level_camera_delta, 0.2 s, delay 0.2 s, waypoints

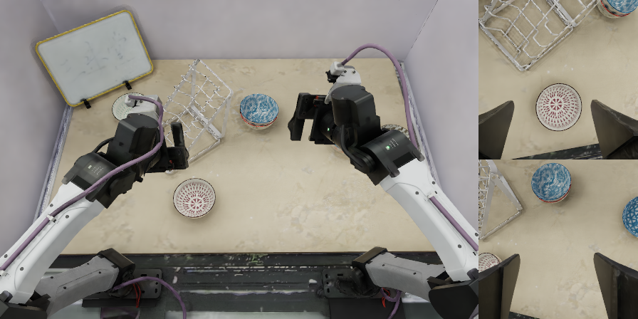R 166 673 467, -24 54 81, 96 22 14, 84. L -163 726 417, 17 65 74, 98 -21 -5, 86. Camera 963, 1 87 48, 100 -1 0

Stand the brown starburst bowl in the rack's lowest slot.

R440540490497487499478 L500490512478509483492
